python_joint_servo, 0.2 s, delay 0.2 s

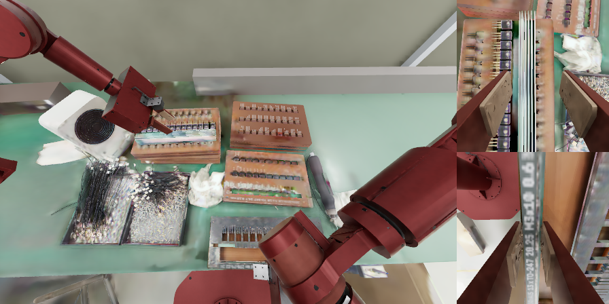R joints 42 105 -18 -109 86 73 35, 331 -112 43, 0 0 -100, 100 -2 0, 14. L joints -37 70 -20 -75 -98 82 32, 692 176 190, 3 -50 -87, -100 -6 0, 42. Base. Head 0 61. Camera 398 1 547, 48 -1 -87, 0 -100 0
right.servo_j([0.725, 1.833, -0.306, -1.898, 1.495, 1.269, 0.614])
right.gripper.move(0.014)
left.servo_j([-0.641, 1.225, -0.350, -1.312, -1.705, 1.428, 0.556])
left.gripper.move(0.042)
base.move(0.000, 0.000, 0.000)
head.move(-0.001, 1.064)

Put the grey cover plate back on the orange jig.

right.servo_j([0.724, 1.834, -0.306, -1.898, 1.495, 1.268, 0.608])
right.gripper.move(0.034)
